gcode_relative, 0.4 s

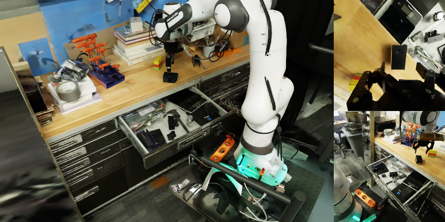R 593 -125 433, 0 1 -100, -53 85 1, 75. Camera -219 756 1162, 52 -54 -66, -73 -69 0

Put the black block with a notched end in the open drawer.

G91 G1 X1.1 Y-0.2 Z-40.4 A0.0 B0.0 C0.0 S75.3
